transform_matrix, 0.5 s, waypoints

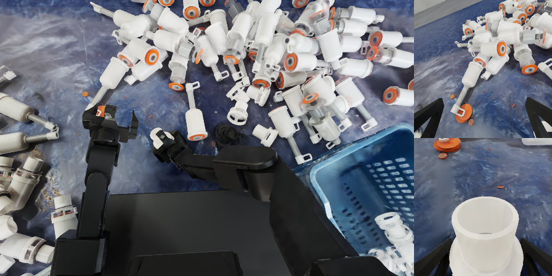R 399 112 54, 59 54 -61, 68 -73 1, 80. L 435 224 286, 92 0 -39, -12 -95 -29, 99. Camera 162 -11 955, 26 -6 -96, -4 -100 5
right matrix: 0.441 0.680 0.587 0.399 0.417 -0.733 0.537 0.112 0.795 0.008 -0.607 0.054; gripper: 0.080
left matrix: 0.373 -0.117 0.921 0.435 -0.309 -0.951 0.004 0.224 0.875 -0.286 -0.391 0.286; gripper: 0.099

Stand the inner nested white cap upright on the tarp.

right matrix: 0.469 0.672 0.573 0.388 0.425 -0.740 0.521 0.104 0.774 -0.001 -0.633 0.043; gripper: 0.078
